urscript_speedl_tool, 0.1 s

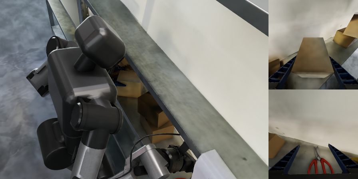R 242 1035 752, 65 58 50, 61 -1 -79, 101. L -48 1075 1311, 92 37 -16, -17 0 -99, 101. Camera 1163, 0 66 75, 100 0 0

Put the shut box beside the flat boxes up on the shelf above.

speedl(in_tool([0.000, 0.000, 0.000, 0.00, 0.00, 0.00]), a=5) # right
rq_move(0) # right
speedl(in_tool([-0.004, 0.001, 0.017, 0.00, 0.00, 0.00]), a=5) # left
rq_move(0) # left
